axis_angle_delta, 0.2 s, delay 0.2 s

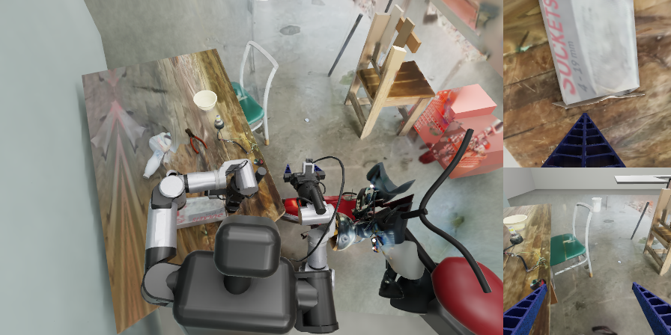R 534 -221 191, 96 14 -25, 15 -99 0, 103. L 372 84 59, -3 33 -94, 100 7 -1, 0. Camera -119 -34 1185, 53 2 -85, 6 -100 2

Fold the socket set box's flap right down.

left position: 0.4 0.9 1.0; rotation: 0.20 -0.08 0.98 3.2
